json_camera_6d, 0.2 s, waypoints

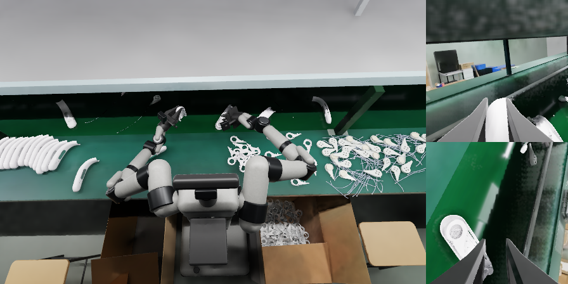R 57 -136 1252, -68 -9 73, -33 -85 -41, 20. L -176 -174 1176, 64 -76 6, 76 62 -19, 17. Camera 1194, -2 -46 -89
{"right": {"position": [0.057, -0.136, 1.252], "rotation": [-0.654, 0.520, -0.549, -0.330, -0.849, -0.412], "gripper": 0.020}, "left": {"position": [-0.176, -0.174, 1.176], "rotation": [-0.110, -0.172, -0.979, 0.758, 0.623, -0.194], "gripper": 0.017}}

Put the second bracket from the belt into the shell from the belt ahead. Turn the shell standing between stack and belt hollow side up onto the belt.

{"right": {"position": [0.028, -0.138, 1.242], "rotation": [-0.682, 0.342, -0.646, -0.094, -0.917, -0.387], "gripper": 0.021}, "left": {"position": [-0.151, -0.178, 1.169], "rotation": [-0.322, -0.022, -0.946, 0.790, 0.545, -0.282], "gripper": 0.000}}
